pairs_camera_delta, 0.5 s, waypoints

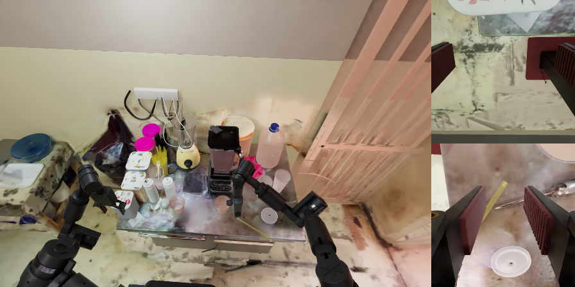R 118 376 1162, 6 62 78, 0 -78 62, 37. L -519 356 1084, -3 69 72, 100 8 -4, 86. Camera 1228, 2 -68 -74

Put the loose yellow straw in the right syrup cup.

R: position x=+71 y=+67 z=+33 rotation rx=-7.4 ry=+27.8 rz=+18.3 grip=-6 | L: position x=+0 y=+0 z=+0
